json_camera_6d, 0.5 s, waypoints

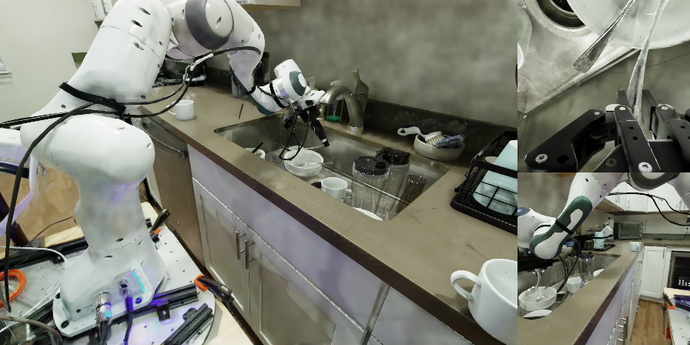R 269 -119 1003, 54 78 31, 9 -42 90, 18. Camera 349, 0 -87 -50
{"arm": {"position": [0.269, -0.119, 1.003], "rotation": [-0.839, 0.455, 0.299, 0.094, -0.421, 0.902], "gripper": 0.018}}

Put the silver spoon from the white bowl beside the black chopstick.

{"arm": {"position": [0.114, -0.238, 0.996], "rotation": [-0.839, 0.233, 0.491, 0.358, -0.443, 0.822], "gripper": 0.000}}
